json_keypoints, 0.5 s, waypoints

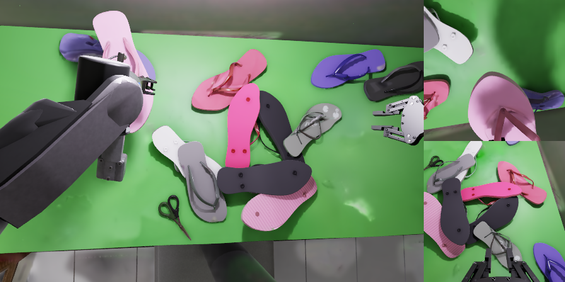R 381 -222 288, 10 56 -82, 98 -18 0, 21. L 467 259 211, 34 -5 -94, 17 99 0, 8. Camera 302 203 848, 7 -15 -99, -1 -99 15
{"right": {"points": [369.3, -289.1, 386.2, 361.1, -218.2, 287.7, 401.1, -225.4, 287.5]}, "left": {"points": [426.3, 265.4, 324.0, 469.2, 272.7, 211.3, 464.4, 245.1, 211.2]}}

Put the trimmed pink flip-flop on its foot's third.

{"right": {"points": [369.1, -289.2, 386.1, 360.4, -218.2, 287.5, 401.3, -225.6, 287.3]}, "left": {"points": [421.6, 298.8, 273.0, 460.0, 316.4, 160.2, 463.9, 296.8, 160.3]}}
